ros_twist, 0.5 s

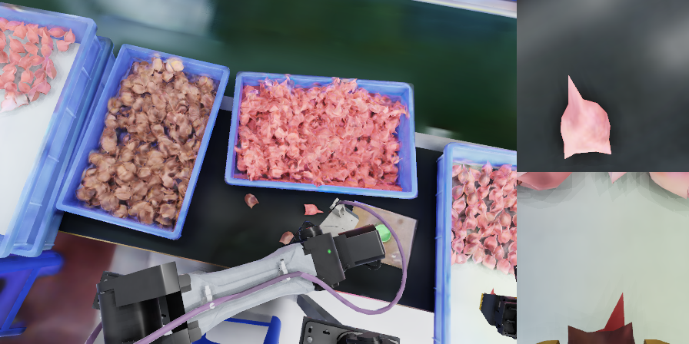R 161 -489 81, 33 4 -94, 9 -100 -1, 24. L 195 -122 63, 18 -14 -97, -42 -90 5, 49. Camera 150 1 772, 24 5 -97, 21 -98 0

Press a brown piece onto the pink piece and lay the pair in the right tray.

right_twist: {linear: {x: -0.005, y: -0.005, z: -0.002}, angular: {x: -0.02, y: 0.03, z: 0.00}}
right_gripper: {position: 0.021}
left_twist: {linear: {x: 0.000, y: 0.000, z: -0.001}, angular: {x: 0.00, y: 0.00, z: 0.00}}
left_gripper: {position: 0.050}
